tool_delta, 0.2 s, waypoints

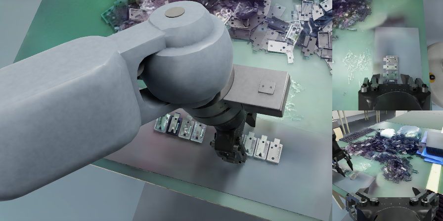R 327 535 -19, -16 58 80, 98 0 20, 103. L 78 684 144, 30 95 -9, -28 -1 -96, 54. Camera 697, -7 96 28, 100 7 0

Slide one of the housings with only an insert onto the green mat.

L498500503500500500489
